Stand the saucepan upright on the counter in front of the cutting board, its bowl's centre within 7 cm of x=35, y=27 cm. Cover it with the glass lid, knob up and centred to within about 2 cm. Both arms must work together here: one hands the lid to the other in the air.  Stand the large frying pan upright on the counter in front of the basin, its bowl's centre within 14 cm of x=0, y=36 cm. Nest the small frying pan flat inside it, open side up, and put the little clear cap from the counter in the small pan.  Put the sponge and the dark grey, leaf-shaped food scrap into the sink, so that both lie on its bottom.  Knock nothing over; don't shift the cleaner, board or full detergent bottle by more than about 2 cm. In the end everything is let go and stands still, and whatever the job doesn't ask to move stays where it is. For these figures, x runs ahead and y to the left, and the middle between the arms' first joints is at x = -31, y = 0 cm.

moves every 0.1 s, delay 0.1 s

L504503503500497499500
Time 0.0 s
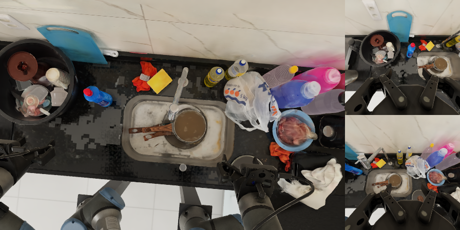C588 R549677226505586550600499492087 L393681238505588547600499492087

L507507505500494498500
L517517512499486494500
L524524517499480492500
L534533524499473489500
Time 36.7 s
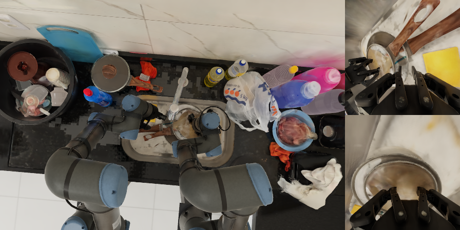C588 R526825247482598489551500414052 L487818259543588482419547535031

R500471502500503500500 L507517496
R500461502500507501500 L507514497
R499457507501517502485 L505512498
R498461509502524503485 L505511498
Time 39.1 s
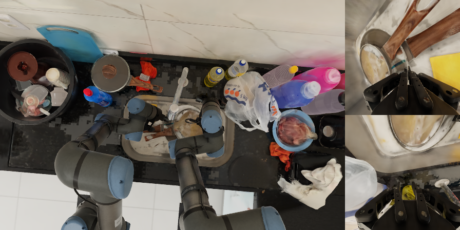C588 R546777287515590541406500533037 L490825257543588482419547535003

R506499504500503501500
R502500502
hold
R501502499
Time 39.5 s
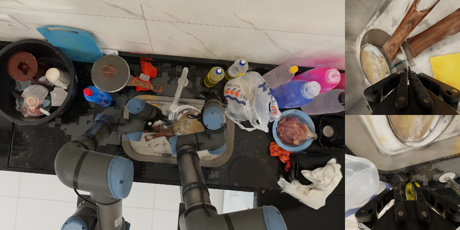C588 R547777288515590541407499536037 L490825257543588482419547535003

R501502499
hold
hold
hold
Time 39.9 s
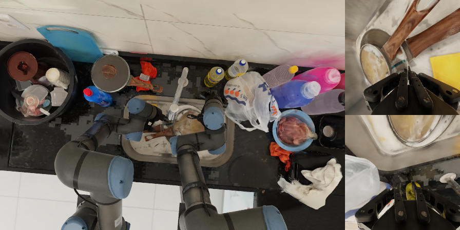C588 R548777288515590541407500536037 L490825257543588482419547535003

hold
R500501501500501500500
R501502501
R501503502
R501502502
R501501502500501500500
R502501502
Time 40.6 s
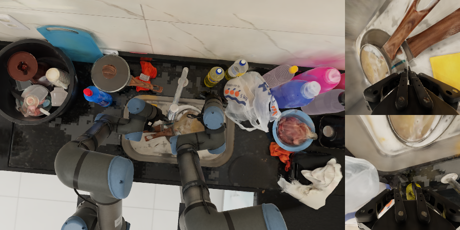C588 R548778288516590541407500536037 L490825257543588482419547535003

R502502502
R502502502
R501501502500501499500
R501501502
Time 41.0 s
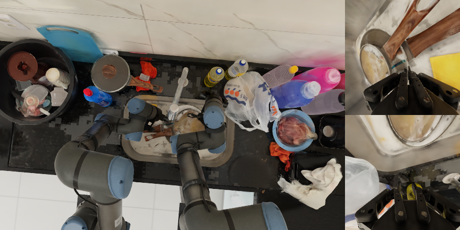C588 R549779289516590540407500537037 L490825257543588482419547535003

R500501502
R500502502
R501501502
R501502502
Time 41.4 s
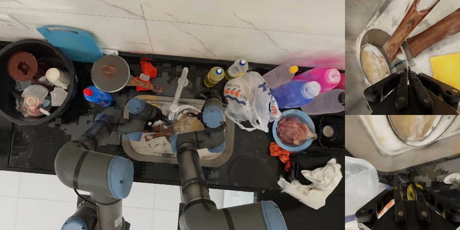C588 R549780289517590540408500538037 L490825257543588482419547535003

R501501502
R501502502
R501501502
R501502502
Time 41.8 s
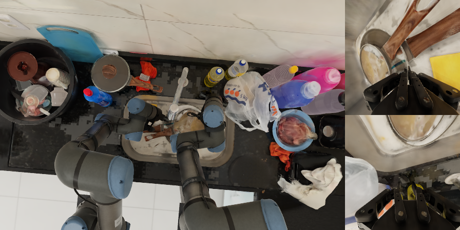C588 R549781289517590540408501538037 L490825257543588482419547535003

R500501502
R501502502
hold
R500501501
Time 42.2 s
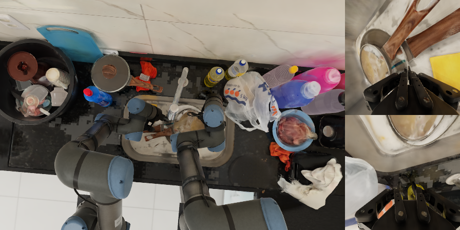C588 R550782290517590540408500538037 L490825257543588482419547535003

R499501501
R499502501
R500503501
R500502501
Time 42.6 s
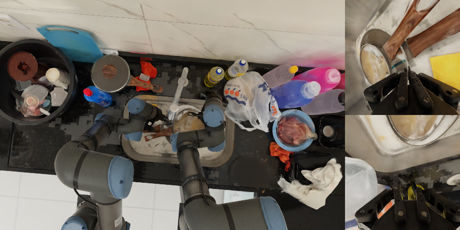C588 R550782290517590540408500538037 L490825257543588482419547535003

R500502501
R499502501
hold
R500501500
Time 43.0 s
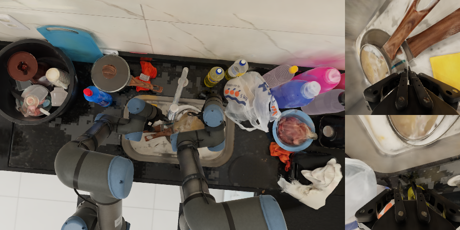C588 R550783290517590540408500538037 L490825257543588482419547535003

R500502500
hold
R500502500
R500502500
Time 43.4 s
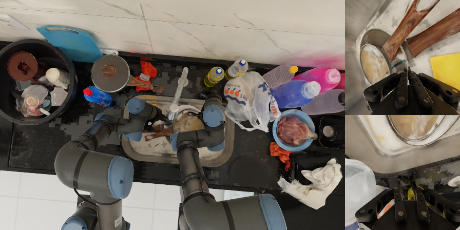C588 R550784290517590540408500538037 L490825257543588482419547535003

hold
R500502500
R500502500
hold
